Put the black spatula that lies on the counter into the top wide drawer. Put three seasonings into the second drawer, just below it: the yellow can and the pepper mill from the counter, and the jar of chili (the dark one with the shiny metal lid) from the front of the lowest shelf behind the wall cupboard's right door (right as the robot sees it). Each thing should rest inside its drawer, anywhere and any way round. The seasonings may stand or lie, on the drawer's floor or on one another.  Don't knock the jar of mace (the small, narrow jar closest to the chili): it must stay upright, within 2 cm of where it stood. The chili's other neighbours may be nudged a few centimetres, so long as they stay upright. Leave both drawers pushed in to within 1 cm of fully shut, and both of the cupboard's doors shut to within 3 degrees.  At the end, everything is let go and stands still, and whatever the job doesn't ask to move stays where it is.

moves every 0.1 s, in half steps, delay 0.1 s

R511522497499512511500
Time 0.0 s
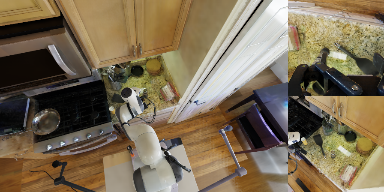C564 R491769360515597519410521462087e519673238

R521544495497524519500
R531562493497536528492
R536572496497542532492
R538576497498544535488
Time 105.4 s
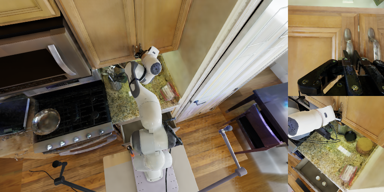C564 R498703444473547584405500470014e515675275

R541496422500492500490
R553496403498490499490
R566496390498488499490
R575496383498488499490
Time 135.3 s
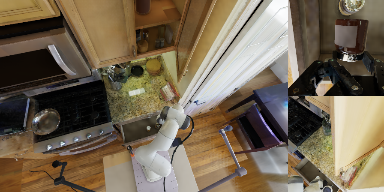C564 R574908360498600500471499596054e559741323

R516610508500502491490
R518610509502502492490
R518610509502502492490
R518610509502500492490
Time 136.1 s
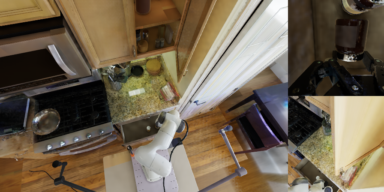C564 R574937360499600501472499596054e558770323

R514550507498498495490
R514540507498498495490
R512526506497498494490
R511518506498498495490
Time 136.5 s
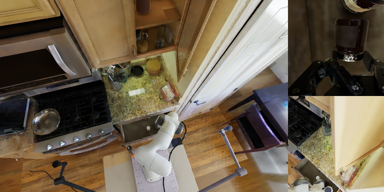C564 R575944360499600501472499596054e557778321

R509516500498498495490
R508512497497498494490
R508508497496498495514
R507504499496498495510
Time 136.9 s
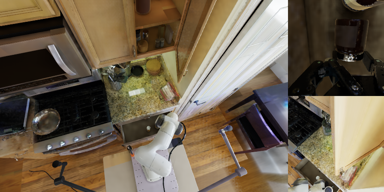C564 R575946361500600502472498596054e556780320

R507502499497498496510
R505500498497500496506
R503466495
R501432494
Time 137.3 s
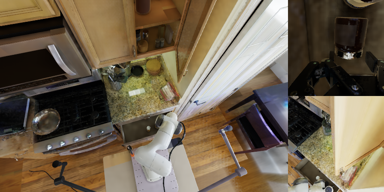C564 R576946361501600501471500596064e555780321

R498390495498502499486
R497354494499502502486
R493330487499502502474
R490362481499500502484
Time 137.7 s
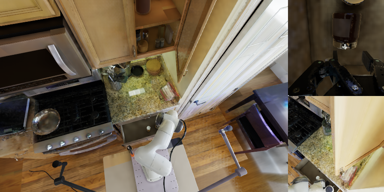C564 R578936364503600501471500596051e555771324

R484358474499500502486
R483356468499500502479
R484344469499500502486
R488330467499500502477
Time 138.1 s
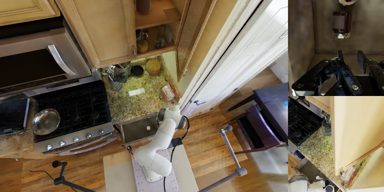C564 R578919364502600500471501596029e556753325

R488364467499500502486
R489362460499500502489
R491360452498498504485
R493348449498498504490
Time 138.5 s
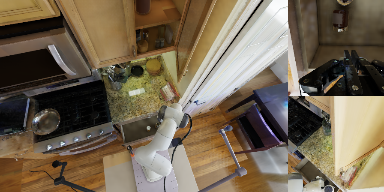C564 R579901364503600501472500596009e555736324

R493376453498498504491
R488410458498496504500
R485446463497496505500
R483472468497494505500
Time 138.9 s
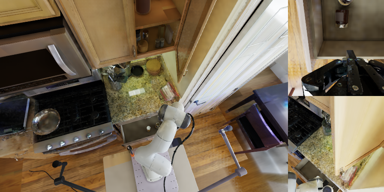C564 R580887361504600501474500596000e554723320

R486484475500494504500
R489486478500494504500
R492484485501494503500
R494484495
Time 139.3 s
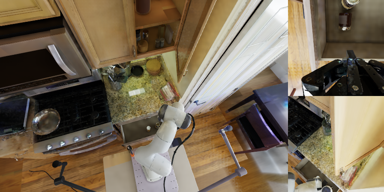C564 R579886358503600499472502596000e554721319

R496488500
R495494504
R498500504
R500504504
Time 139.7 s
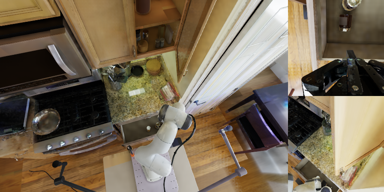C564 R578883357502600500471501596000e554718317

R501506503
R503506504
R503506504
R502506501
R502506501
R502506501
R502506501
R502506501
R502504501
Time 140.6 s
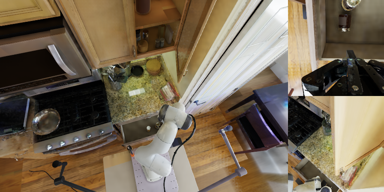C564 R578883357502600500471500596000e554718317

R502504501
R504502502
R503500504
R503500504
R503500504
hold
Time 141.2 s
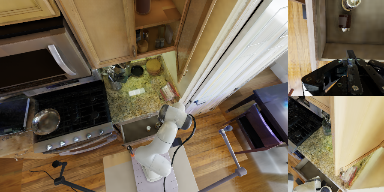C564 R578884358502600500471500596000e554719318

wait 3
R505502496e503500499
R515504488495502502500e506502497
R532508474492502503500e513506496
R546514459487502507500e520508492
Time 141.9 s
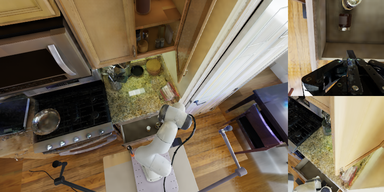C564 R579884357502600500471501596000e555719318

R559518443483502511500e528512490
R567520431483502516500e536516487
R567522424484500521500e540520485
R560522423486500527500e543522482
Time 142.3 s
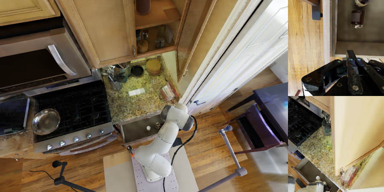C564 R589886349499600492472507596000e558721316

R552522426490500533500e546526481
R542520432496500538500e547528479
R532518442505500543500e548530478
R525514457513500545500e547530475
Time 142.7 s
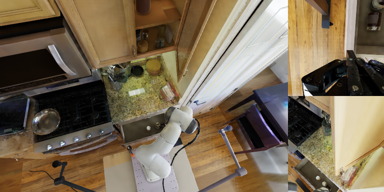C564 R598889336485598485471510595000e565724313

R518510474522500543500e547530475
R515506490530500543500e545530474
R512502504536498539500e543530473
R511498517540498535500e539528473
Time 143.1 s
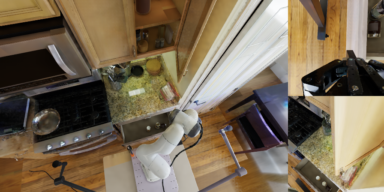C564 R602891328466594492470497595000e571728310

R512494529543500529500e535526476
R514492534544500523500e530524477
R512490538540500519500e525520482
R510490537536500514500e519516485
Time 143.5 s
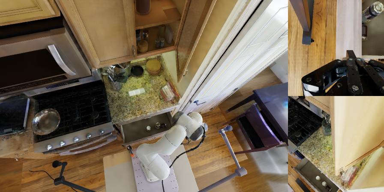C564 R605890329454589508471477593000e576731306

R505492534528502510500e515512490
R500494530520502506500e507508495
R496494525513502505500
R495494522512502504500
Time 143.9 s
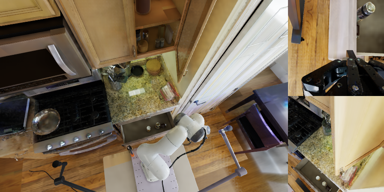C564 R607890330451586516472468590000e578732304

R493494521511502506500
R493494521511502506500
R496494516507502504500
R499496511505502503500
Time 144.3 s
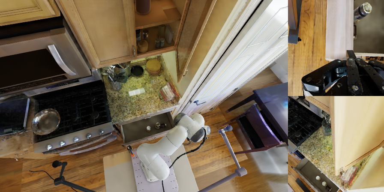C564 R606889332450585518472465589000e578733304

R500498504
hold
hold
R501528498
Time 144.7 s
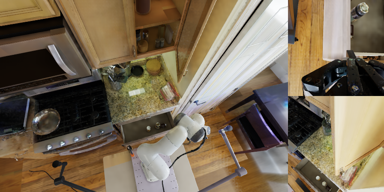C564 R606889333449584520473463589000e579733304

R499556502
R498582504
R498600504
R501608507
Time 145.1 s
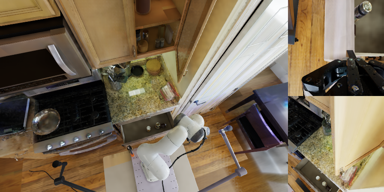C564 R606895333449583520474462589000e580738305

R504610509
R505582525
R505554539501502494500
R498530564511502497500
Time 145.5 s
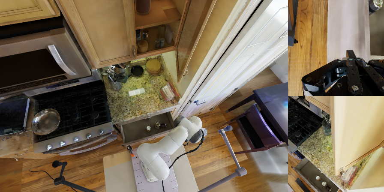C564 R604908333447582520474462589000e582750305

R493516582519502499500
R487512595530502502500
R480512616539504507500
R479510609537504508500
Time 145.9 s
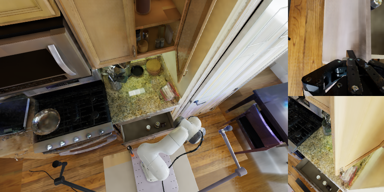C564 R603911340446580526473455585000e582755304

R478510615538506509500
R475512618540506510500
R480510598533504506500
R478512602534506504500
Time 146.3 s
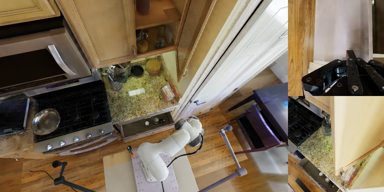C564 R599912353444572540477439576000e585761301

R477514603537508503500
R479512588530508502500
R477512596531512501500
R474512601532516499500
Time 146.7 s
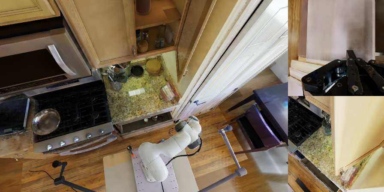C564 R596914365444563554480427565000e585768298

R478510590526514498500
R477512592524516497500
R479514588522516493500
R480516582520516492500
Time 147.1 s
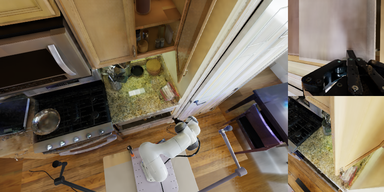C564 R593915376448554566484418555000e585774296

R484516569514514494500
R487514559509510496500e477528517
R490512549505508496500e477520522
R489510542500504496500
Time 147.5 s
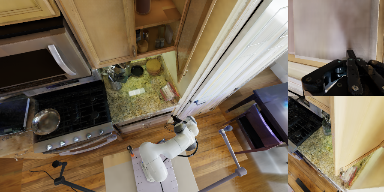C564 R591916383453550573486414550000e583778296

R487508538500502496500
R488508532
R488508532
R486508531
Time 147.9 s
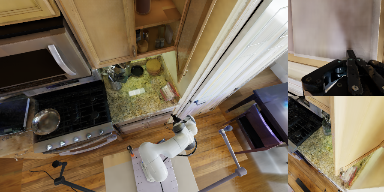C564 R591916386454549574487414548000e582779298

R484508535
R484506535e474506532
R485506533e475504530
R485506528
